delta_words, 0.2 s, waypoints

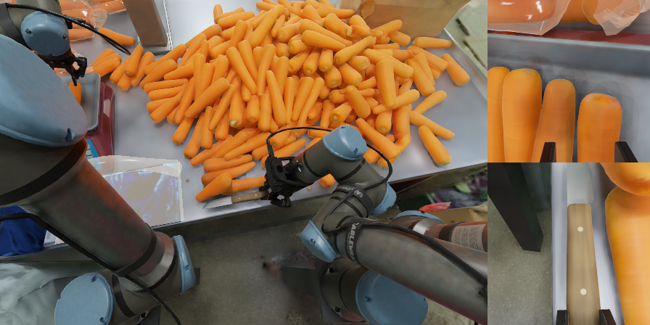R 68 681 191, -49 86 -10, -18 1 98, 23. L -553 570 522, -37 93 -6, 89 37 25, 43. Camera 747, 1 92 40, 100 -1 0

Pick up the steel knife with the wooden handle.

R left 2 up 1 away 2 tipaway 0 close 23 L tipaway 0 close 1
